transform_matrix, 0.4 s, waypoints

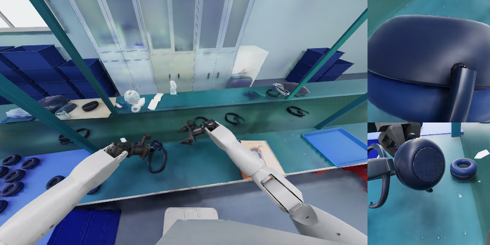R 528 89 203, -23 94 -24, 97 21 -11, 89. L 459 266 154, 37 -54 -75, -66 -73 20, 13. Base. Camera 160 62 775, 65 1 -76, 0 -100 -1
right matrix: 0.056 0.972 -0.228 0.528 0.262 0.206 0.943 0.089 0.963 -0.113 -0.243 0.203; gripper: 0.089
left matrix: 0.656 -0.657 0.371 0.459 -0.420 -0.726 -0.544 0.266 0.627 0.201 -0.753 0.154; gripper: 0.013
base: 0.000 0.000 0.000

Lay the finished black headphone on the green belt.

right matrix: 0.178 0.984 0.020 0.609 0.457 -0.101 0.884 0.029 0.871 -0.148 -0.468 0.164; gripper: 0.077
left matrix: 0.790 -0.357 0.498 0.543 -0.211 -0.922 -0.325 0.300 0.575 0.151 -0.804 0.121; gripper: 0.000
